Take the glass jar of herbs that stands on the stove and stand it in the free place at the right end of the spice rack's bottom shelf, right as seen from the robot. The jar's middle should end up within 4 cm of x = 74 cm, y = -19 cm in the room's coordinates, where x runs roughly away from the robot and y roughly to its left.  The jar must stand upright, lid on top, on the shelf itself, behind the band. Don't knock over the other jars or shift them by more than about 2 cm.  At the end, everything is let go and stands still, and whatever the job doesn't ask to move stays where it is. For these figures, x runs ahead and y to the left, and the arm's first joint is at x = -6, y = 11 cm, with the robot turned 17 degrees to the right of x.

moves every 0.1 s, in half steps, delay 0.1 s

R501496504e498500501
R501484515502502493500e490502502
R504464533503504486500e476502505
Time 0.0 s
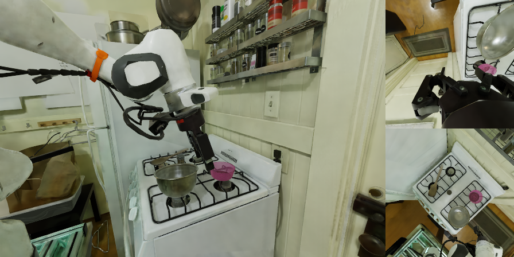C512 R508549351528596506475501597087e379458311

R504440554506506476500e460506509
R500414573508508469500e441510514
R493392588508510460500e424514518
R483378601513512455500e407520525
R468370613515512449500e394528532
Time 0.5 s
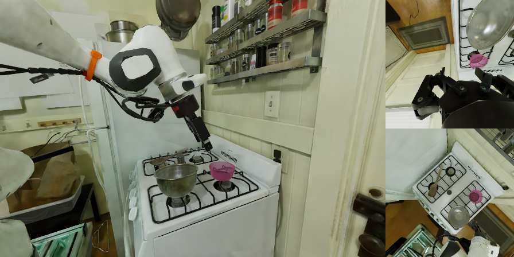C512 R509537365543590510477501597087e373459313

R454370622515512445500e385536540
R436378629517512442500e375546548
R421390637518510440500e370558558
R410412639518508440500e368570569
R401438640516504440500e370584579
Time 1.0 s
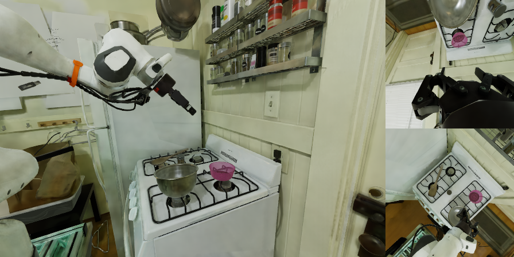C512 R499514395570569518480495598087e355465321

R398472637515502443500e373598589
R400508630512498446500e381610597
R405546622509496452500e391622601
R417582609507494457500e403632605
R430616593503494463500e416642607
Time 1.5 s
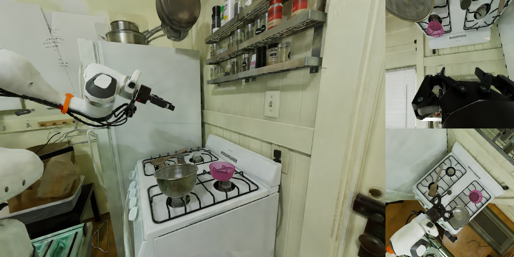C512 R477514426586543529472491596087e336480335

R447644574501492468500e429648606
R464666552499492475500e443652603
R482680531497494480500e457652595
R495684508497494486500e469648589
R505680492496496489500e480640578
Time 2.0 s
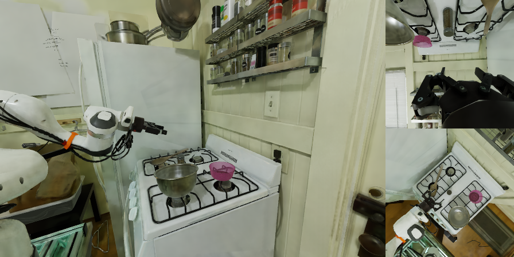C512 R465546441587533536464495593087e326502351

R513666478495498493500e489628566
R518648469494498496500e495614553
R520622467496498500500e499598543
R518594469e502578533
R515560477e502558523
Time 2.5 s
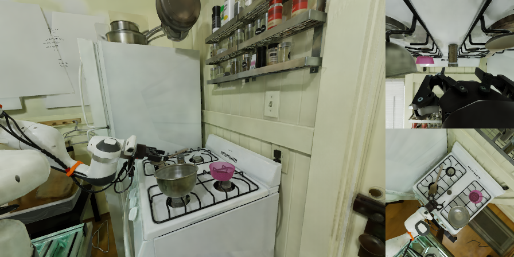C512 R465578437587534535462500593087e324520361

R509532490e501538513
R506512498
R505500502
R505498502
R505498502
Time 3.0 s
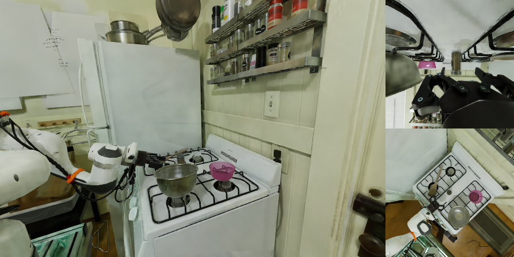C512 R466584434587535535462501593087e324526363

R505498502
R505500502
R506500500
R504502500
hold
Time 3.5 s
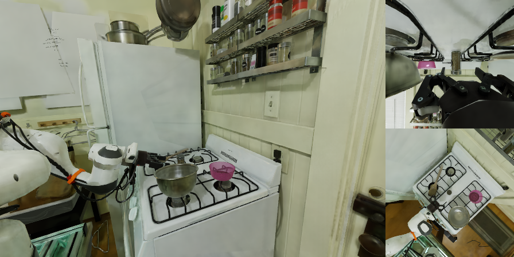C512 R466583434587534536462500592087e325527364

hold
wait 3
R521504511
R546510519
R566514526
R573516530
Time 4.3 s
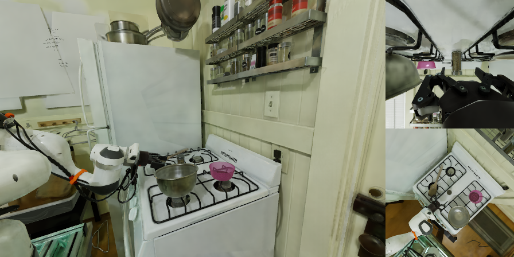C512 R469584435587534536462499592087e326528366

R565514531
R552512530
R536508527
R526508524494498500500
R520506520494498500500
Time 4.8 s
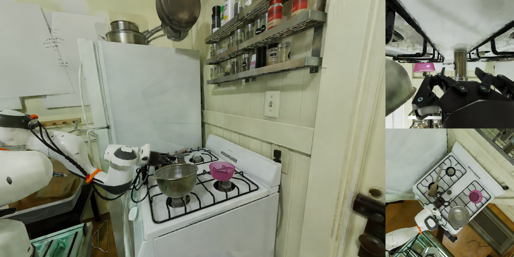C512 R480586438587533536463498593087e335530376

R518506519494498500500
R519506516494498500500
R518506514494498500500
R516504513494498500493
R513504512494496500493
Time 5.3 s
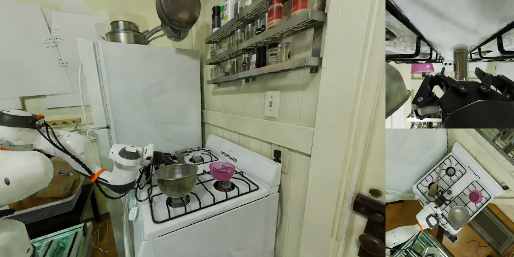C512 R484587440587534535464497593086e339531379

R509502512494496500484
R506502511493496498491
R504502509493498498482
R501502508494498500491
R500502506494498500492
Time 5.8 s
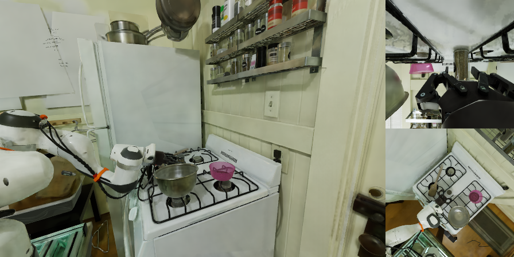C512 R485587441587533535463498593064e340531380

R500502506494498500500
R501500504
R501498504
R503494501
R503494501
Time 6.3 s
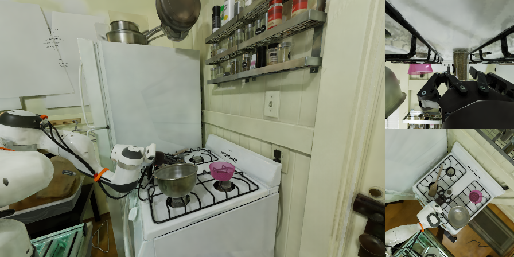C512 R485588442587534536462500593060e340531380

R500494500
hold
R499500498500500500460
R499500498500500500460
R497500499500500500460
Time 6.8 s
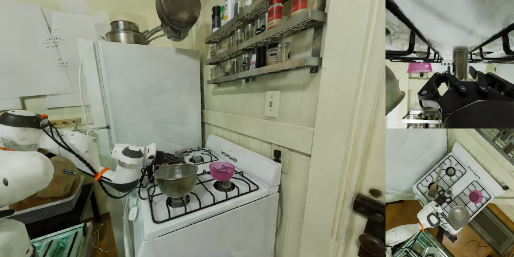C512 R485587442587534536462500592053e341531380

R497500499501500502460
R497500499501500502460
R497500499501500502460
R499500498500500500460
hold
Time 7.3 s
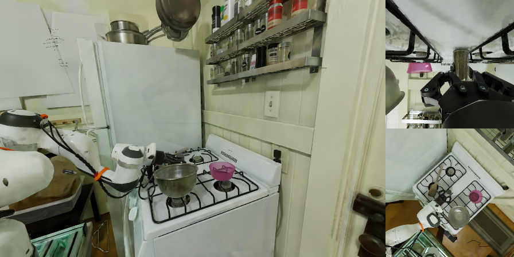C512 R485587442587534536462500592043e341531380

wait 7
R502452495
R503404492
R510362486
R509340479
R514342469500502506490
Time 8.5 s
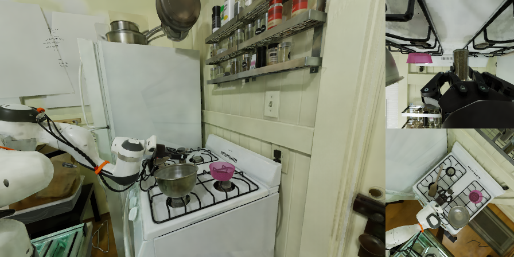C512 R488574442588531536461502592043e342524379

R517352461501502508490
R524362457500500511460
R528368455499500509460
R535372452499498509460
R539374451501498508490
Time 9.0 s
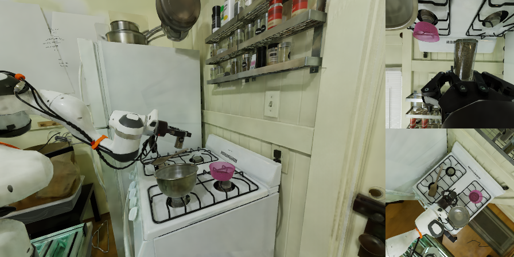C512 R495544434588531535463502593041e347499371

R545378451501496508490
R548378452501496508490
R556378455500496506490
R562376459502494506490
R569376461502494506490
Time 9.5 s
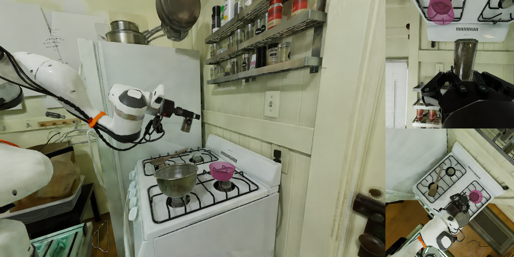C512 R506521419588533534464502593041e357478357

R572376460503494503490
R577378460503494503490
R581380461503492503490
R586380461503492501490
R591380463503492501490
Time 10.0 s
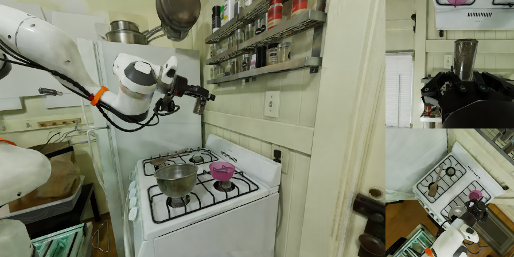C512 R521500405588534534464501593041e371464338

R597382463503492501490
R600382464502494499490
R604382465502494499490
R607376466504494499490
R593382475503494497490
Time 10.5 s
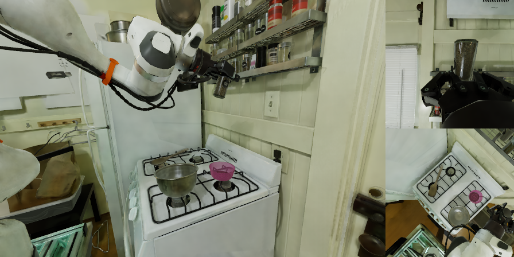C512 R541486390586536535462501593041e388458319

R582388484505496496490
R570392488507496495490
R550404496507496495490
R552406495507496495490
R557404493507496495490
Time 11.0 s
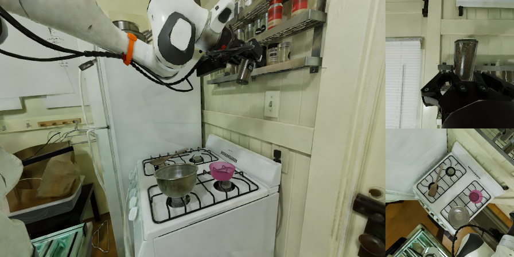C512 R557476382586537535461502592041e399458317

R563402491509498495490
R554406495509498495490
R553414505509498495490
R548420514509498495490
R543424518511496494490
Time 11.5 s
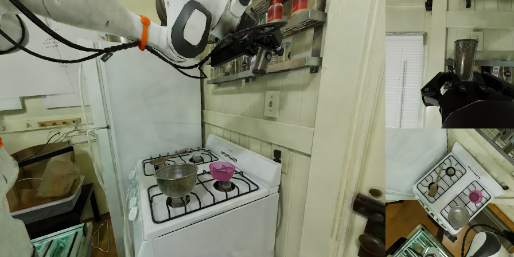C512 R568470378586538535461503592041e406460320

R538426520511498496490
R530428516511498496490
R523430515509498496490
R518430513509498495490
R514430510511498494490
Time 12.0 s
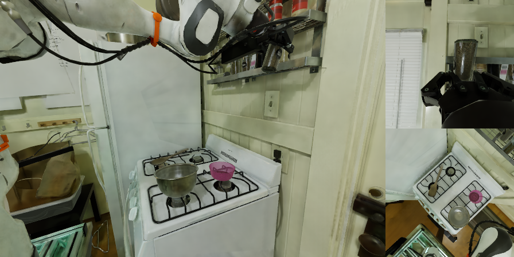C512 R575469379586538535461503592041e412462324

R514432508511498494490
R512432508511498496490
R506434511511498496490
R500434511511498496490
R494436513511498496490
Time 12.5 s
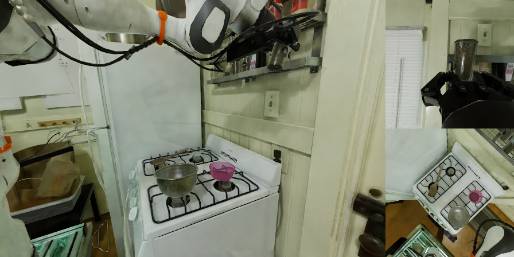C512 R579468378586537535461503592041e416463326

R492438512511498496490
R490438512511498496490
R489438511511498496490
R489446511509498496490
R488464509506498498490
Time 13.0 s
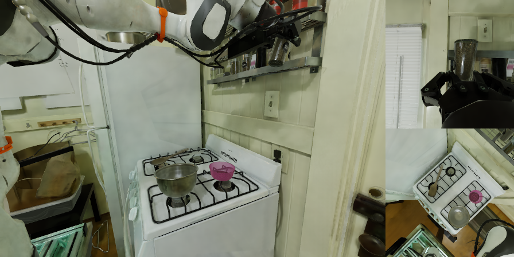C512 R579463379586535536461502592041e416463326

R491484505
R493498503
R496504500
R495506498
R497506497
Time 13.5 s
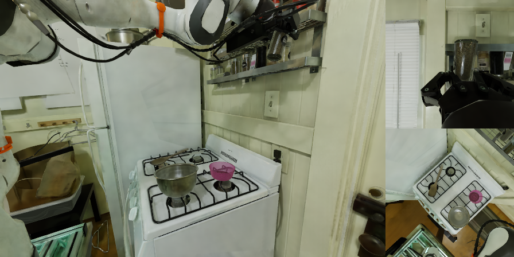C512 R579459380586534537460501592041e416463326

R497506497
R497506497
R497506497
R497504497
R495502498
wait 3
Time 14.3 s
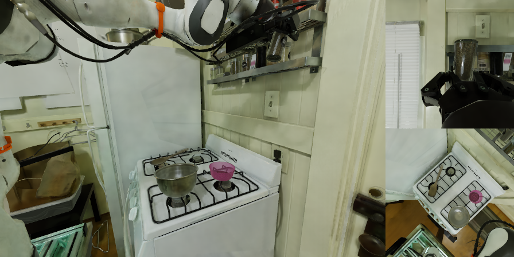C512 R578460380586534537460500592041e415463326

hold
hold
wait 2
R473504497
R445508495
R416512493
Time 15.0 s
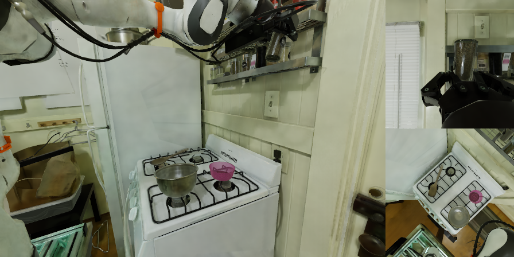C512 R577460380586535537460500592041e414463325

R422510493
R413516501503500497490
R409524507502502495490
R402532512504502494490
R420530509502502495490
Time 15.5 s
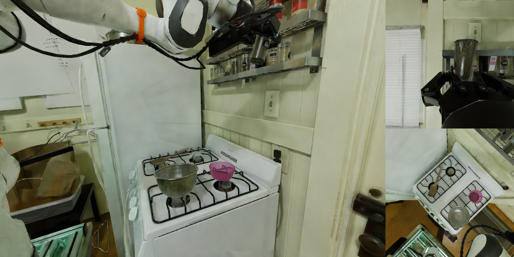C512 R564462380587533537461501592041e403459319

R419530507502502495490
R420530505504504494490
R414532509503506492490
R431528505504504494490
R429530505502504495490
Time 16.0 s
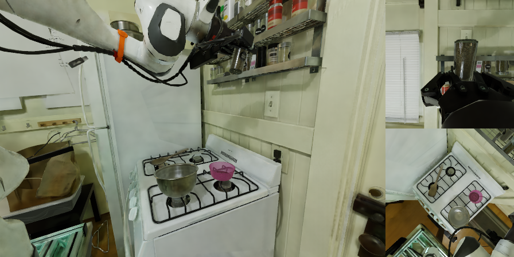C512 R549468385588530536462501592041e392458316

R429530505504506494490
R422532508503506492490
R437524503504506494490
R435526503504506494490
R432524502503506492490
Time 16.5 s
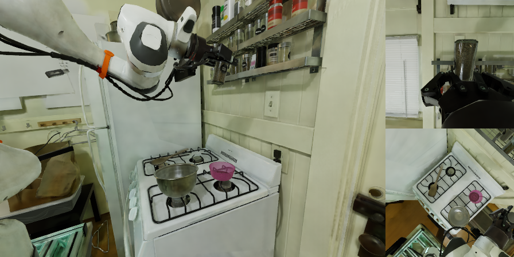C512 R535475390589527536463501593041e380459321

R426526507503508490490
R441518501503506492490
R439520502505508492490
R437518503507508491490
R430520507507508491490
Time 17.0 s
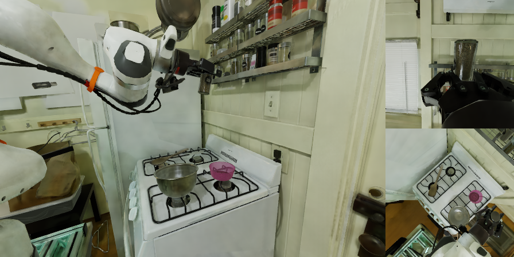C512 R523482394591525535464502593041e367462329

R443512502507508491490
R441510503507508491490
R438510506508508488490
R432514513510508488490
R445506508508508488490
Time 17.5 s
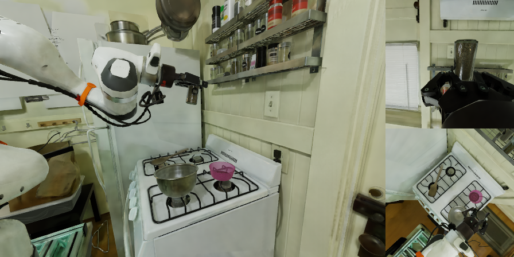C512 R511491399592522533465503594041e355468337

R445508508508508488490
R442508511510508488490
R436514518510508486490
R447504514510506488490
R446504514510506486490
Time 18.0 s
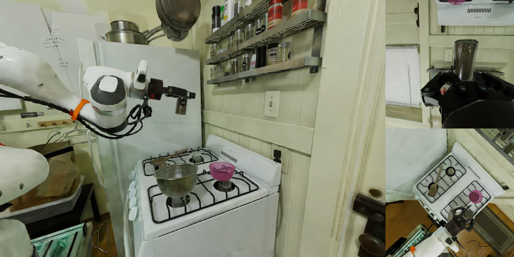C512 R500500403593520531468503595041e343479344

R444506517511506485490
R436514524511506485490
R446504522510504488490
R445506523510504486490
R441512525512504487490
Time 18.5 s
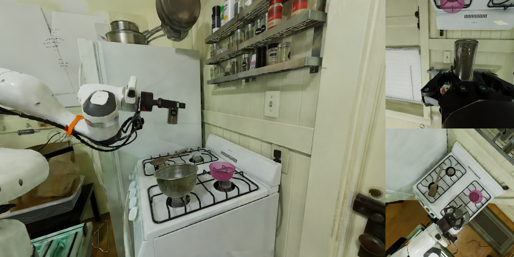C512 R490509406595516528471504596041e332492350

R431522533512504487490
R440512527511502489490
R438514528510504488490
R436518529510504488490
R430530535511504489490
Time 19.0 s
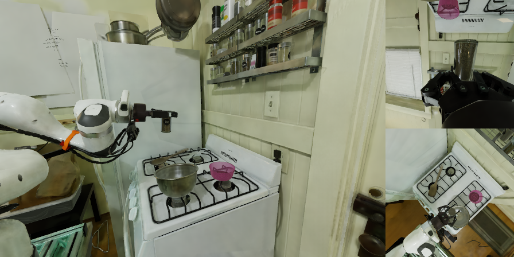C512 R481520410596511526474504596041e322509351

R439518532511502489490
R439520532511502489490
R440524533513500489490
R435538537513500489490
R443526535511500489490
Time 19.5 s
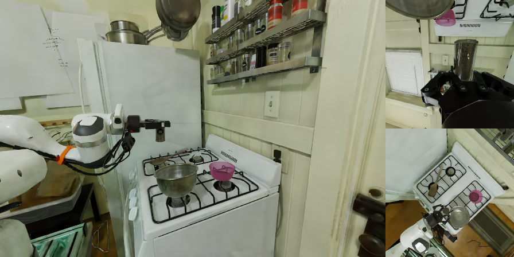C512 R472531414597507523476504597041e315525347

R443528535511500489490
R443534537511500489490
R439548542512498491490
R445534542511498494490
R445540547511496494490
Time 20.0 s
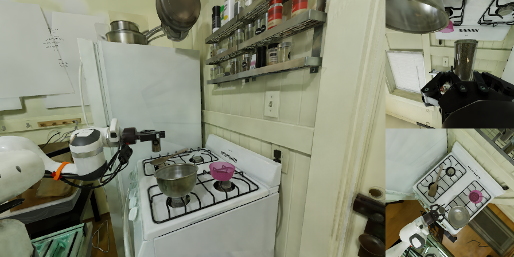C512 R466541415598503521479504598041e312538342

R446546548509496496490
R444564549510494498490
R449550547508494499490
R451554546508494499490
R453560546509494501490
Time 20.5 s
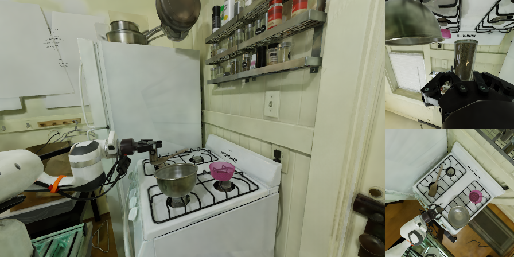C512 R461553418598500520480504598041e310548337

R451574546509494501490e498532471
R455560545509494501490
R458560542507494502490
R500500500500500500490
R500500500500500500490
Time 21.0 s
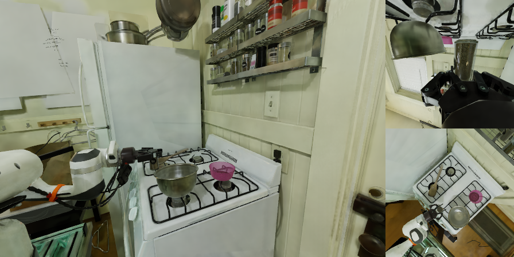C512 R462563415598501518482504598041e310552335

R495480508
R484482525
R478486532503492501490
R479488534501492502490
R477488535501492504490
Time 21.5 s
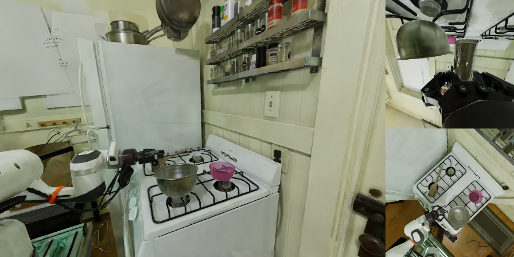C512 R465562412599500515485505599041e311553336

R477482535503492503490
R477476535503492503490
R478476532501492504490
R479478529500492504490
R478480527500492504490
R480482525500492504490
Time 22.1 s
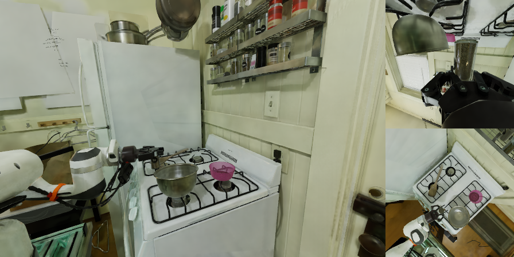C512 R464558413599499516484503599041e311552336

R481482524500492504490
R481480522500492506490
R482482520500492506490e495460498
R482482520500492506490
R483484517501492508490
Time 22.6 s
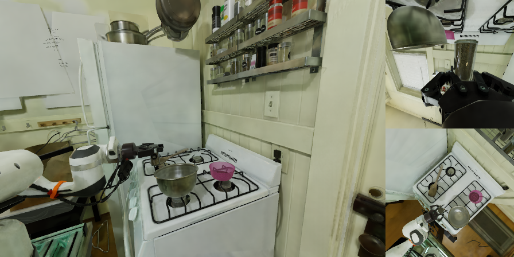C512 R464555414598498517483503598041e310551336

R483488517504492509490
R483488517504492509490
R484486519504492509490
R484488519503492507490
R484486519501492508490
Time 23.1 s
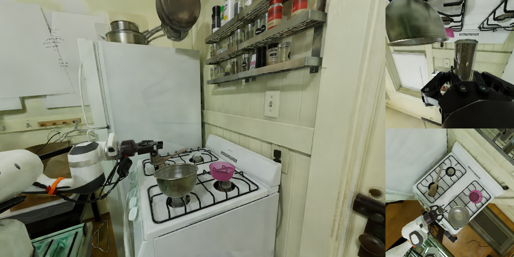C512 R464552414598498519481502598041e310549336

R484486519501492508490
R484486519501492508490
R484486519501492508490
R484484519499492509490
R484486519499492509490
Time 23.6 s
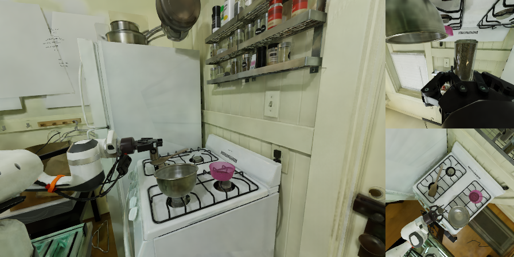C512 R463549414598499520480501598041e310547336

R484484519499492509490
R484484519499492509490
R484486519499492509490
R484484519501492508490
R484484519501492508490
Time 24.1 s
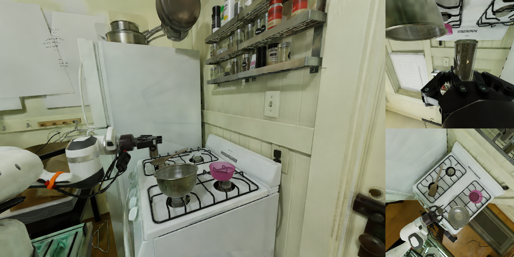C512 R463545414598500521479500598041e310544337

R484484519500492506490
R486490518498492507490
R486496518498492507490
R486498518498492507490
R486500520498494507490
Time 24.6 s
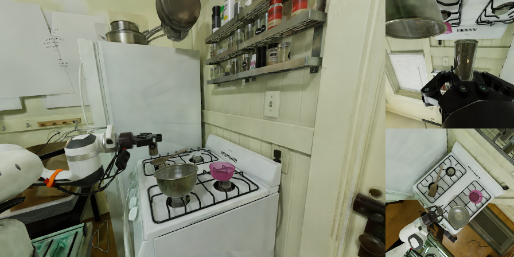C512 R463544414598500522478499598041e310543337

R486498520498494507490
R487500518498496505490
R489502515
R492504512
R493502509
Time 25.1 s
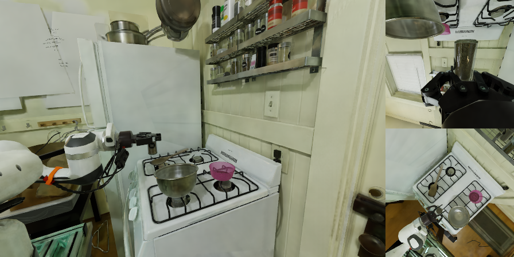C512 R462543416597503524476499597041e310540337

R497500503
hold
R501496497
R501496497
R501496497
R501496497
R501496497
hold
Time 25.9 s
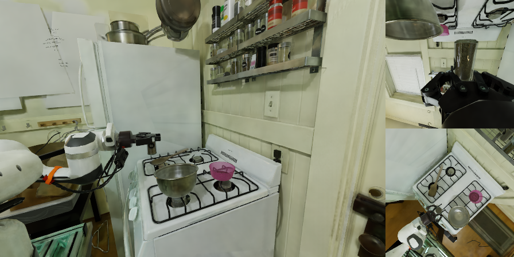C512 R461544417597503524476499597041e310539336

hold
hold
hold
hold
hold
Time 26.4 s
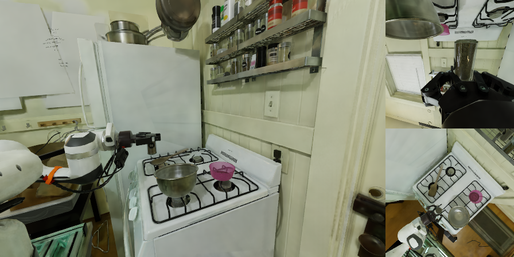C512 R461543417597503524476500597041e310539336

hold
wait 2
R500510500e501496502
R503530501500504504490e501490504
R504554500500508511490e504480509
R504582500499512515490e506466515
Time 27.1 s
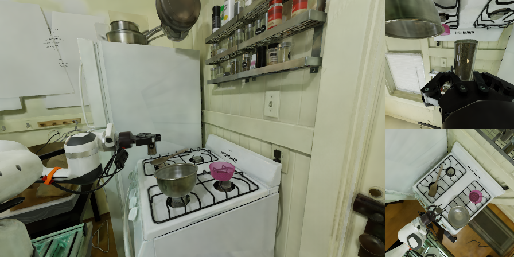C512 R461544416597502523477502597041e310539336

R504614500499516520490e509450522
R502632499499518520490e513436529
R499634498501520519490e518424536
R494628500502520516490e523416543
R489614506502518512490e525412544
